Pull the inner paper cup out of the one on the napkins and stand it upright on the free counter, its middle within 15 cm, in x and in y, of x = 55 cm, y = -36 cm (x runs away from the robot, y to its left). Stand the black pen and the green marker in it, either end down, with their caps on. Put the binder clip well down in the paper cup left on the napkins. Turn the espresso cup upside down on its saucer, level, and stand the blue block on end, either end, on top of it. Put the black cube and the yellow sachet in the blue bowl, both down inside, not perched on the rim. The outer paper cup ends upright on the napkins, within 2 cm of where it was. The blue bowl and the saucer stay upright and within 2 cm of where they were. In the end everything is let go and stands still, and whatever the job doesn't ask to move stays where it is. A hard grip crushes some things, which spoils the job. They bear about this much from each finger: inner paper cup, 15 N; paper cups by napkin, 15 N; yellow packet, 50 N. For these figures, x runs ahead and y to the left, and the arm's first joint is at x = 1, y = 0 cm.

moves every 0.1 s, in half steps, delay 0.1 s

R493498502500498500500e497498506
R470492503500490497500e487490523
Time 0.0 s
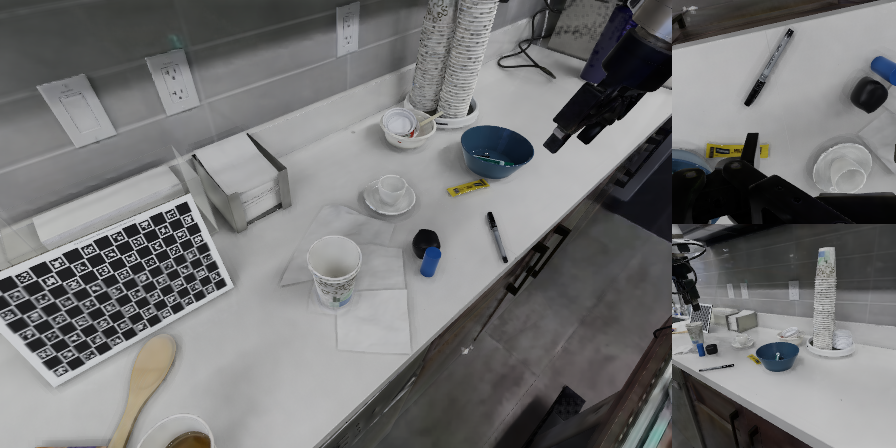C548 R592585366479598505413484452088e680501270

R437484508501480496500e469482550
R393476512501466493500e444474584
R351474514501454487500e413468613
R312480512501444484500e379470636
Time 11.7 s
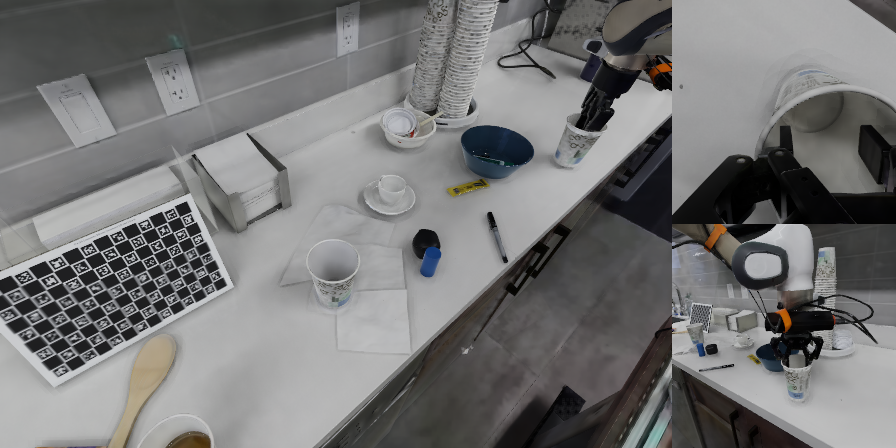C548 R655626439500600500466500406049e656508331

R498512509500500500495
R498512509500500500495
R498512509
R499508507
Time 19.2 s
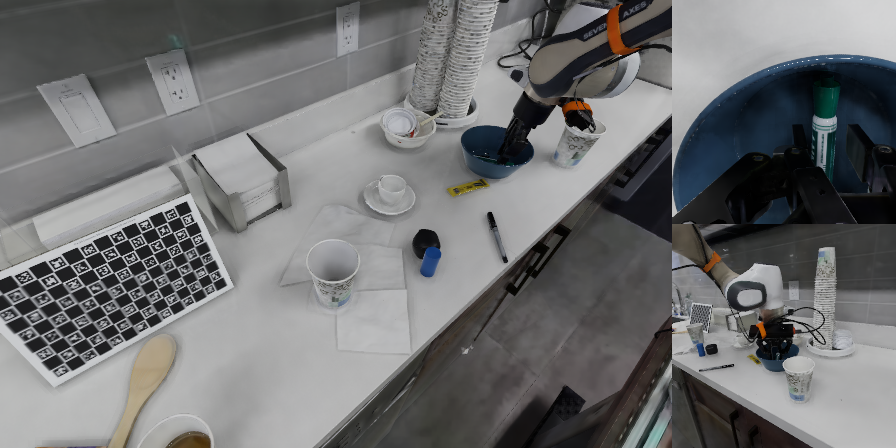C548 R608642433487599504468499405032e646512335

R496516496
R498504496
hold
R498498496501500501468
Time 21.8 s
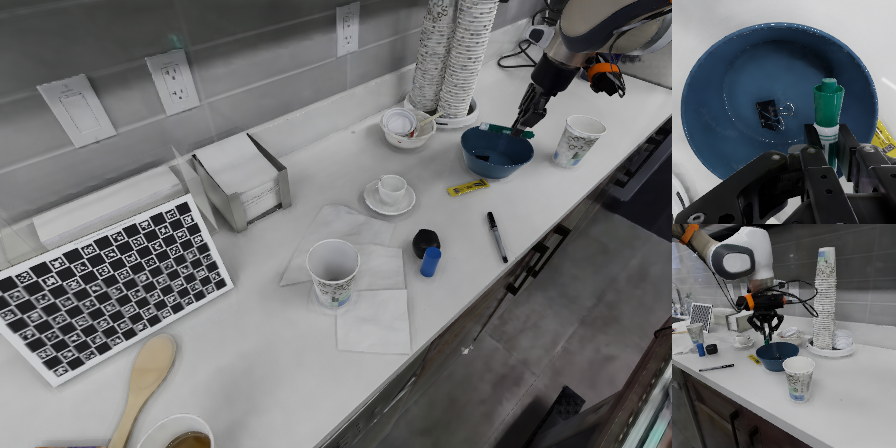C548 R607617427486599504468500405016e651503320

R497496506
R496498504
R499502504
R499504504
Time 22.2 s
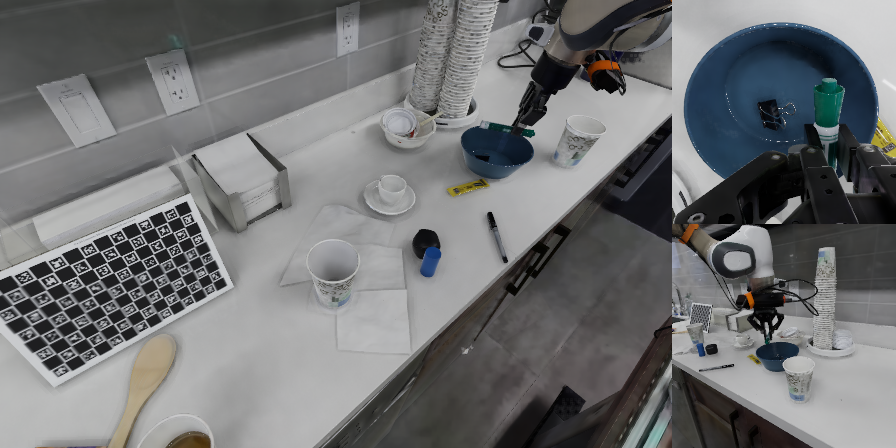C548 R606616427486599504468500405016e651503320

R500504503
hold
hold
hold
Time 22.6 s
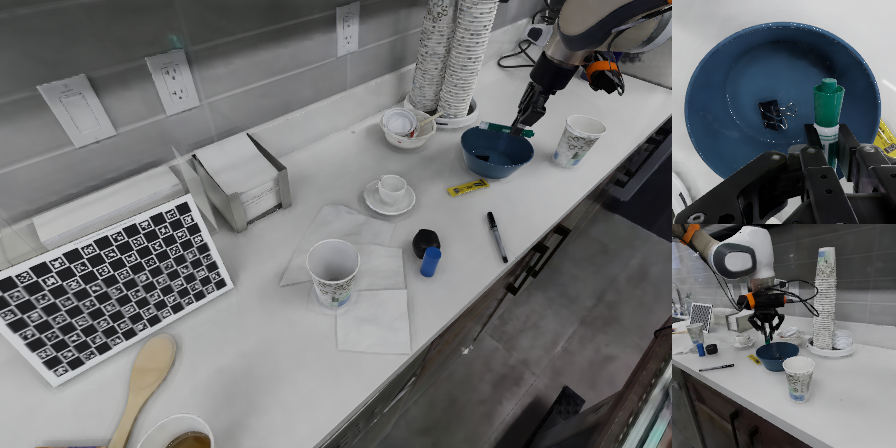C548 R606617428487599504468499405016e651503321

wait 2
R510472501498498496490
R521444503497494489490
R543410509496490483490
R560388514496486480490
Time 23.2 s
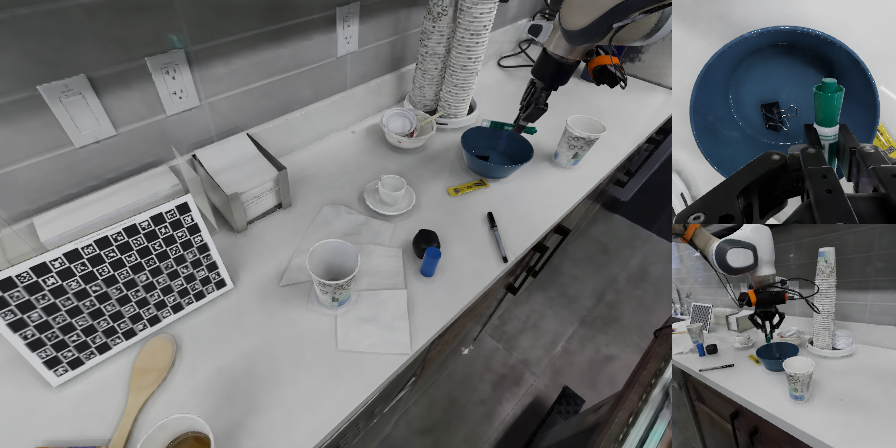C548 R609612429491600502471499404016e651503320

R574394513496484483490
R583410512498480487490
R586442512498476493490
R587466514498476496490
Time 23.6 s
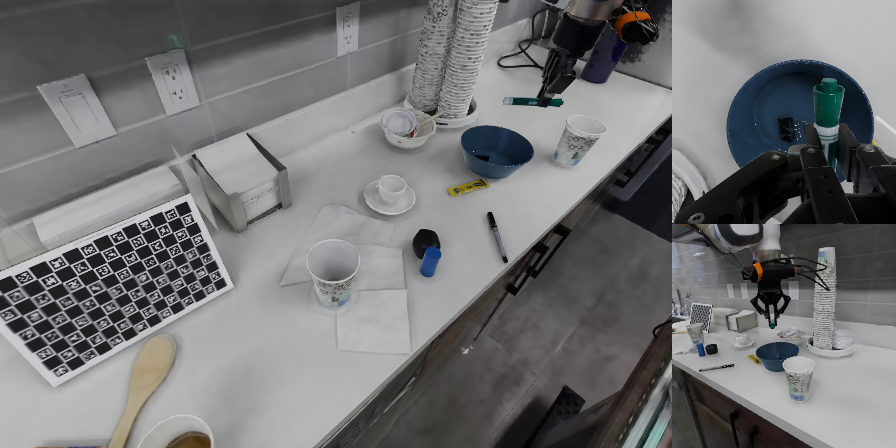C548 R618599431498600501477500403016e653502319

R587482514497474497490
R586490512499474499490
R583494515499474499490
R583496515500474500490
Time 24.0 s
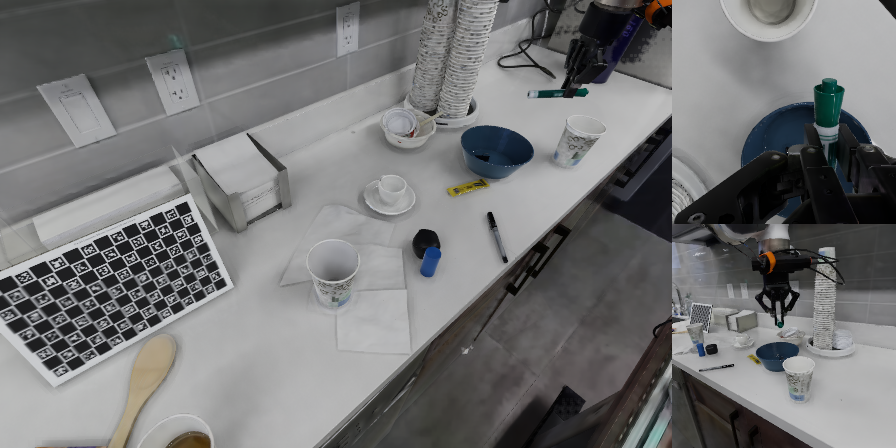C548 R633596434500600500489500401016e655502319

R582496517500474494490
R582498517499474489490
R576498517500474476490
R569500519501476466490
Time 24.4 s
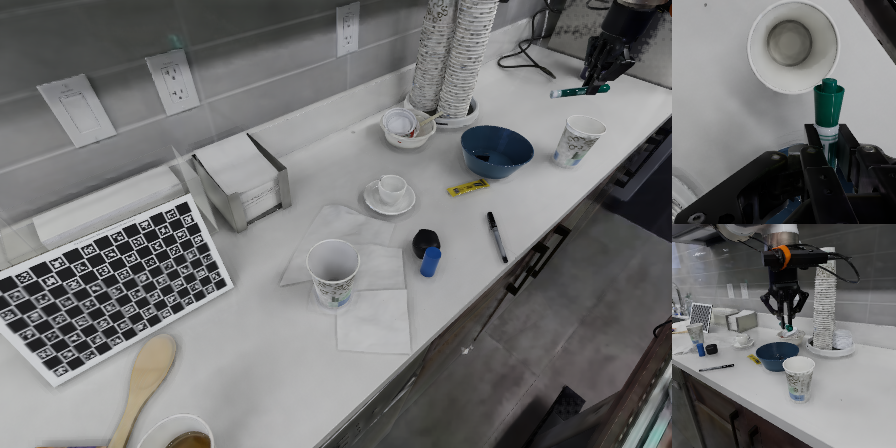C548 R646596437506600500500500400016e657502320

R553502515500480457490
R539502513502484453490
R520502510503490452490
R509500508504494450490
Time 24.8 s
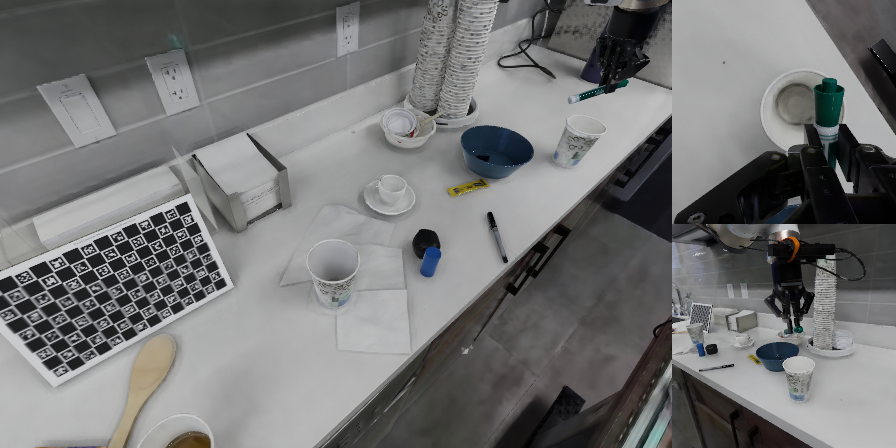C548 R655596438526596502508500400016e656503321

R505500507506496449490
R505500507506496449490
R507500507506496449490
R507500507507498450490
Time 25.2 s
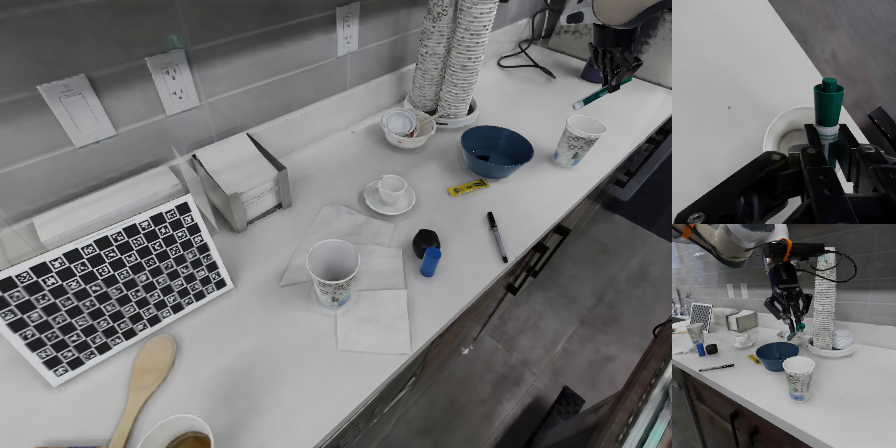C548 R657595439554584506512500401016e652504323

R507500507507498450490
R507502507507498450490
R507512507507496450490
R507522507507496450490
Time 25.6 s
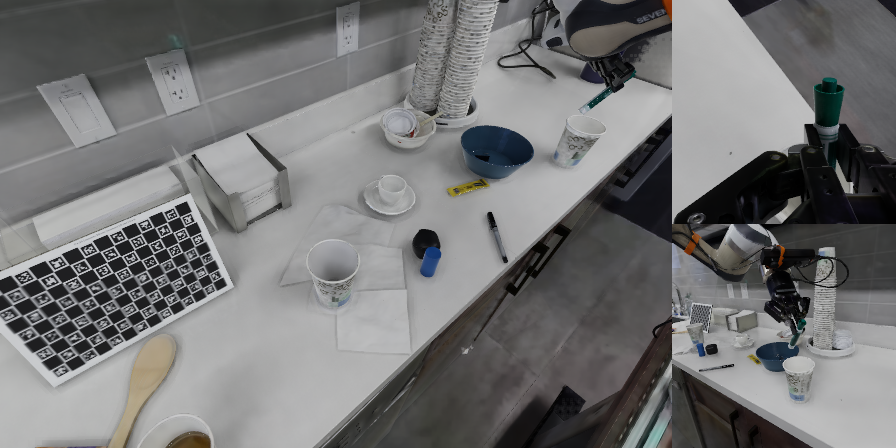C548 R660595440572569510513501401016e648506326

R506548505506498457490
R503568503505498467490
R501584501502498480490
R501590499501500490490
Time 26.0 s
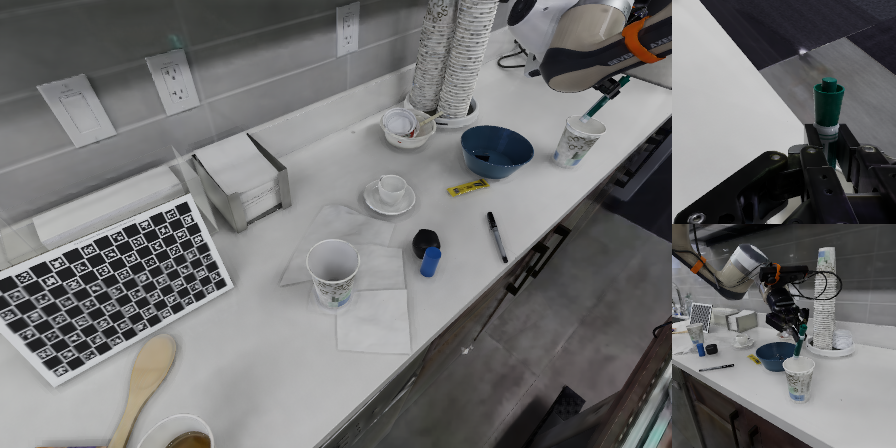C548 R661601441585551513514501401016e642511332

R500586497
R499582499
R496572502
R496562504
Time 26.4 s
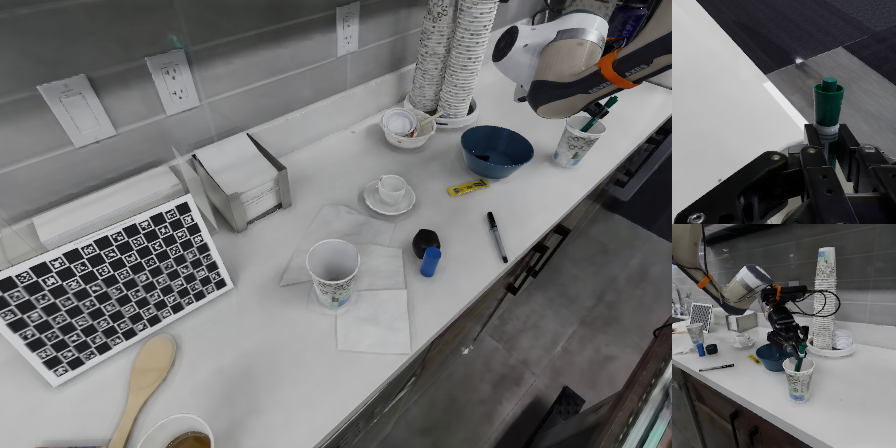C548 R661612440587547512513500401016e639515337

R496542504
R496526504
R495516503
R495512503
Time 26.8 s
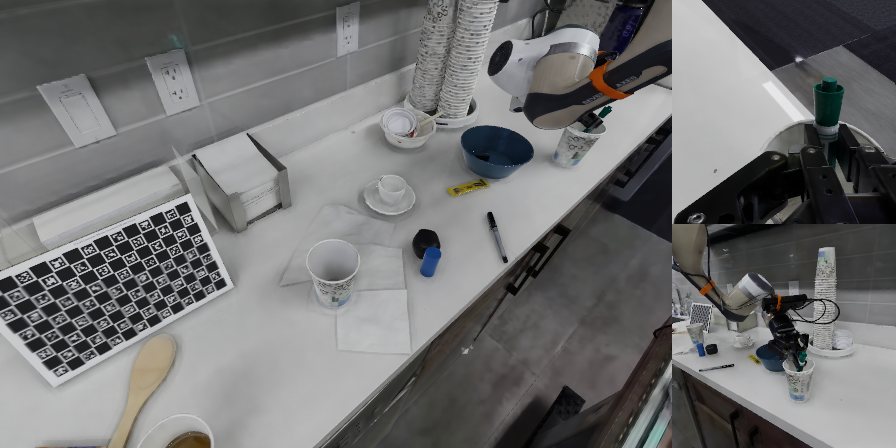C548 R662617440587547512513500401016e638517339

R496510502500496503515
R499508499500498503515
R501506496499498501515
R503506494500500500507
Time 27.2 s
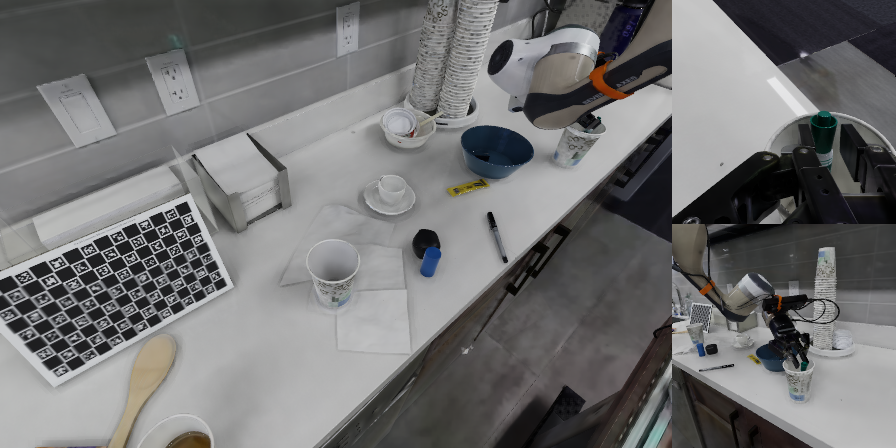C548 R661618441586548513515501401032e638517339

R503504494
R503502494
R488480495
R476460494
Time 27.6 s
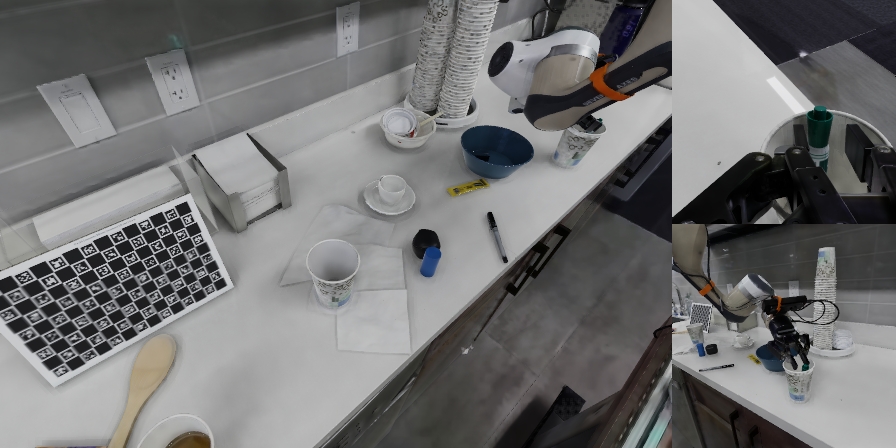C548 R661619441587548513514501401031e638517339

R464426492
R457396491
R462386488
R472390486
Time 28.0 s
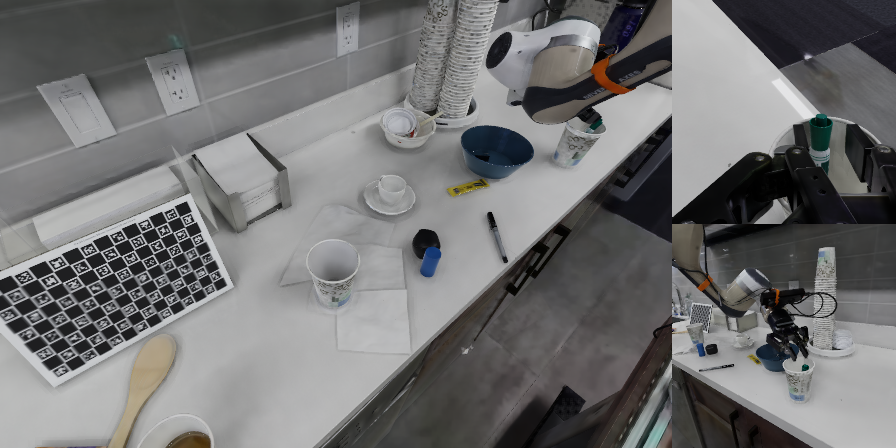C548 R657612441587548515516503401031e638515337

R482424484493502502500
R491456484493504502500
R493480483492504503500
R495492482492504500500
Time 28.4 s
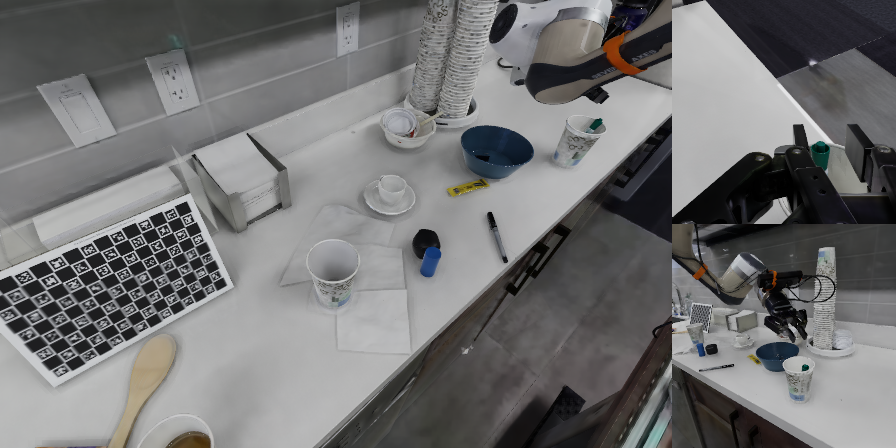C548 R655601442586547517517504402031e639512333

R495494482492504500500
R495494482492504500500
R492494485493504502500
R492492491
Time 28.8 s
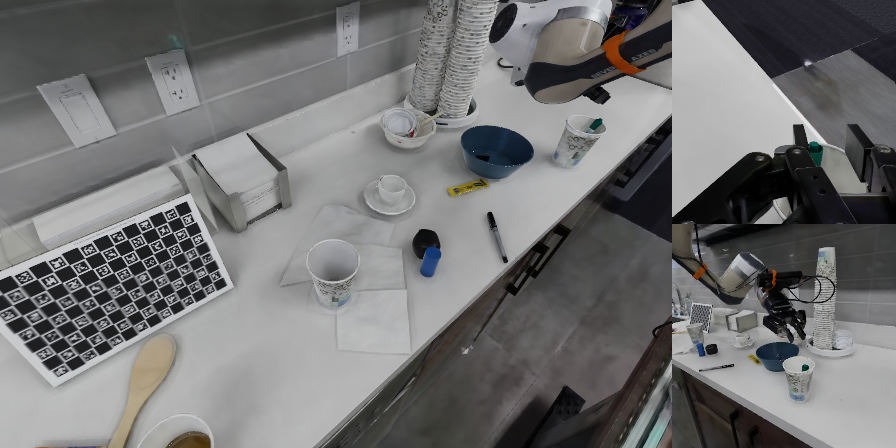C548 R655601440587548514516501401031e639512333

R494492497
R499494501
hold
hold
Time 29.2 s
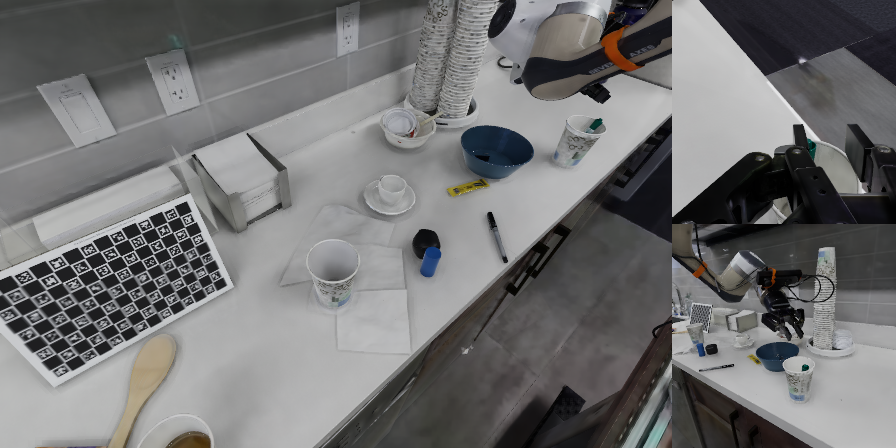C548 R654600439586548513515500401031e639512332

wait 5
R499506501499498501500e501500499
R490518499492492506500e503498497
R474534499484484512500e505494494
R456554495473472521500e509490490
R437572492466462529500e515486484
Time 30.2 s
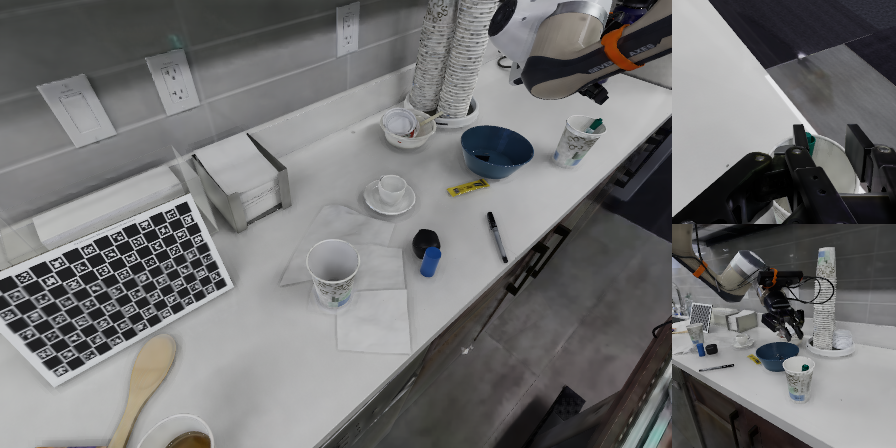C548 R652603440584553514520494402031e639512332

R423582485461452535500e519480476
R410584478457442539500e524476470
R398580470457434542500e526472465
R390572464459428543500e530468460
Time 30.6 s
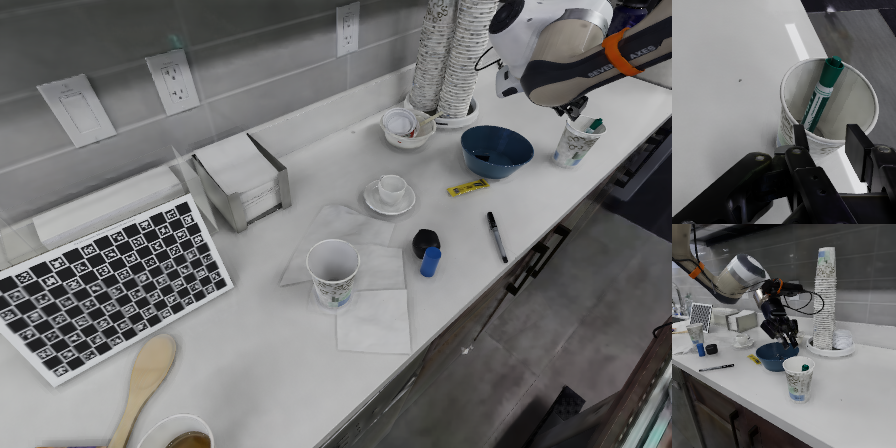C548 R638616439568570520546480413031e640510331

R384560458464424543500e530468457
R381548456470422543500e532468456
R383536454475422540500e530470454
R390524452482424538500e529472456
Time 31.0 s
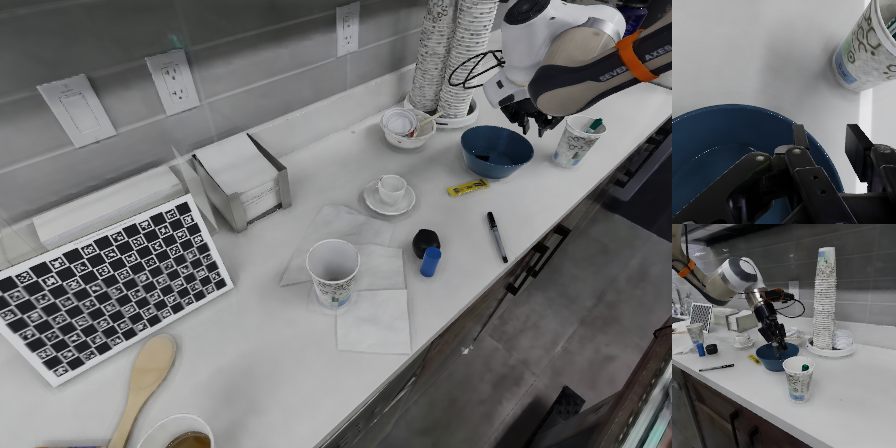C548 R619624435542586527578481441031e643507327

R398512455489428533500e527474457
R410504457495434530500e526476459
R426496460499442526500e523478462
R440492465503450521500e519482466
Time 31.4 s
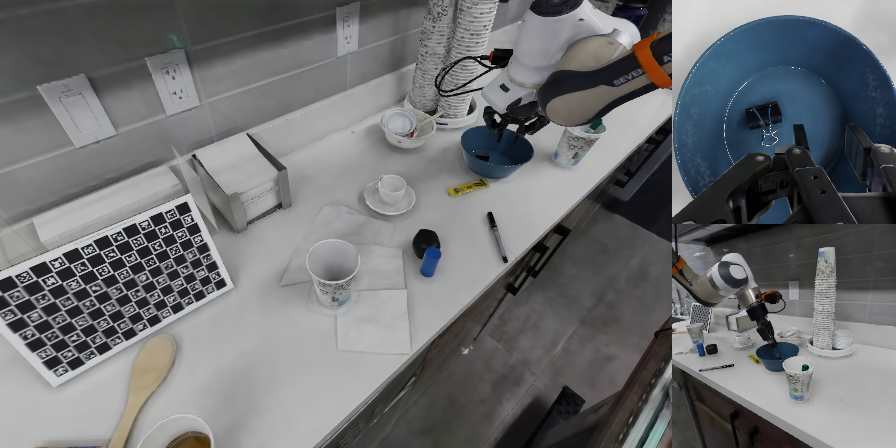C548 R605625431520592533594491468031e645505323

R456492468504460517500e518484471
R472494472503472511500e514488475
R486498477502482507500e510490482
R495500482500490506500
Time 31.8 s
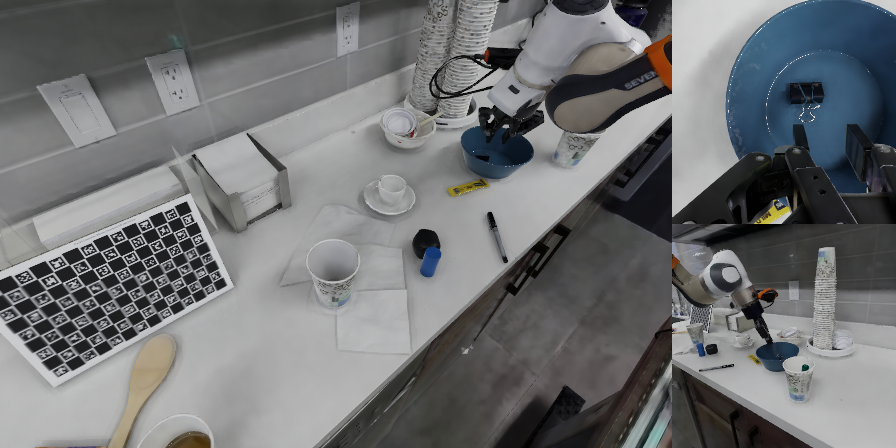C548 R599624429507593537599498485031e647504320

R498502485500494503500
R499504486
R499504486
R499504486
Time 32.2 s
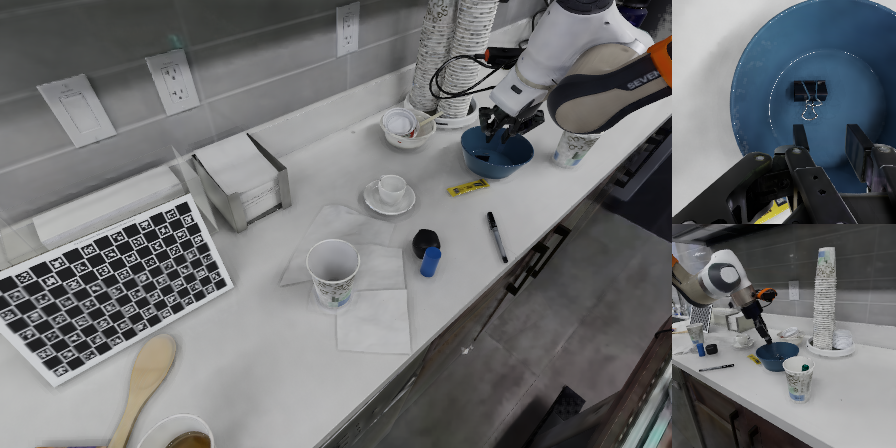C548 R598623429506593537599499488031e647503320

R501504487
R501502490
R500500494
hold
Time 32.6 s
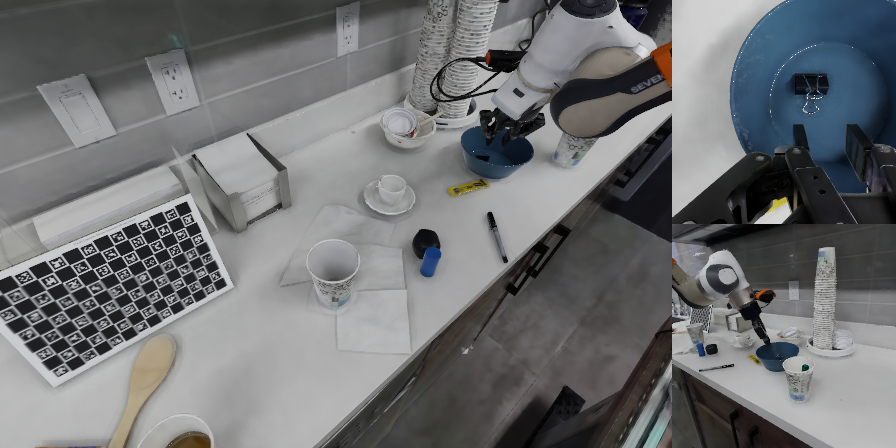C548 R598624427504593537599500489031e648503319

hold
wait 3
R502520515
R506538529
R507558541
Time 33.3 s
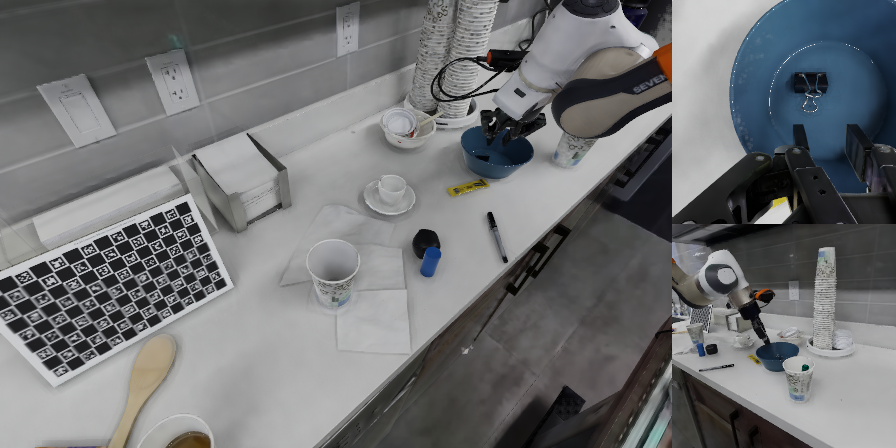C548 R598624427504593537599500489031e648503320

R508574551
R504580555
R502580558
R499568552
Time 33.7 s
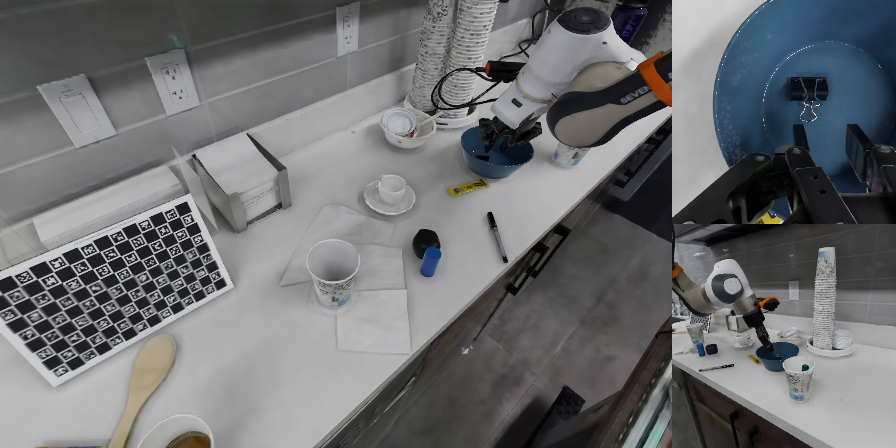C548 R600632430503593536599501488031e646506325

R497556546
R495538539
R496524531
R496514526
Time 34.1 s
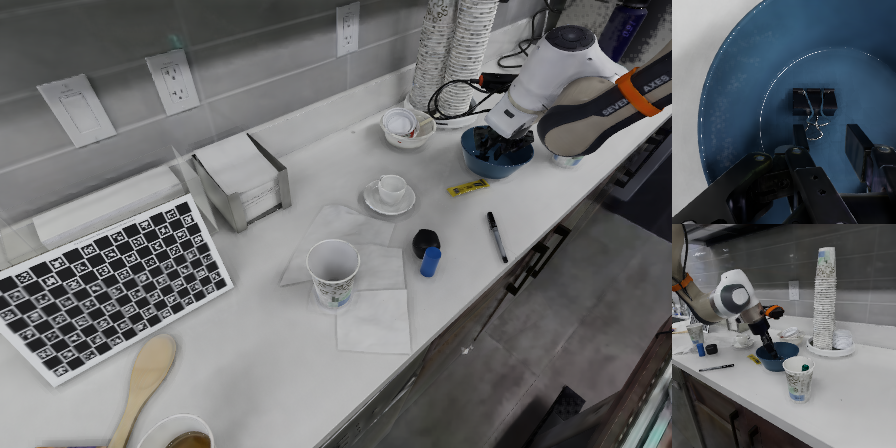C548 R600639433503593535599501490031e644509330

R496510523
R497508521504504498469
R498510520504504498469
R498510517503502500472
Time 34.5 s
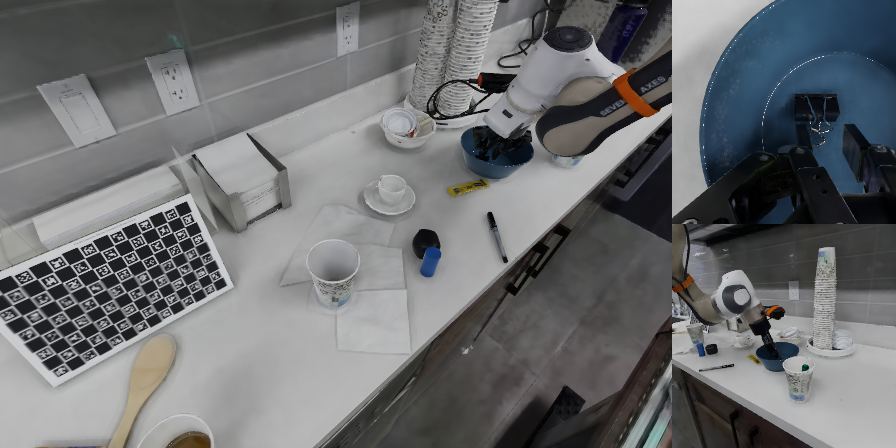C548 R600639435503593536599501489018e644510332

R496510513501502499482
R496510504501500499484
R497510500499500499484
R500492494499500499484
